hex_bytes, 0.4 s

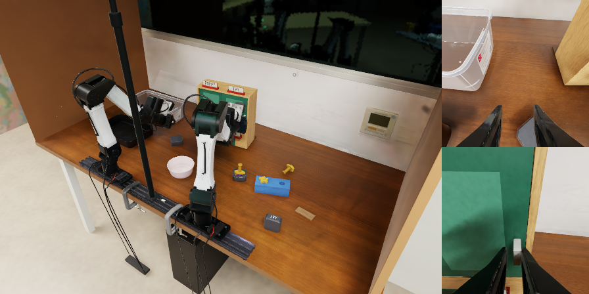R 95 715 1253, 44 14 89, 90 -1 -45, 17. L -255 792 1361, 37 55 75, 89 0 -45, 34. Camera 901, 0 57 82, 100 1 0

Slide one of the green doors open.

8095727F78097FE7FDD09800800800800800800A19
